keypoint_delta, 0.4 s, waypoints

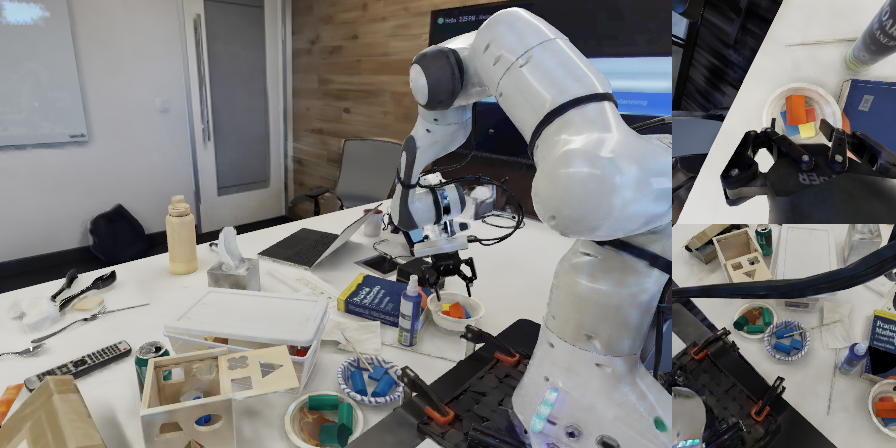R 341 548 987, 27 92 -28, -89 35 29, 78. Camera 632, 1 33 94, 100 -3 0

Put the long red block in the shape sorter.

R510525490503501501497504510
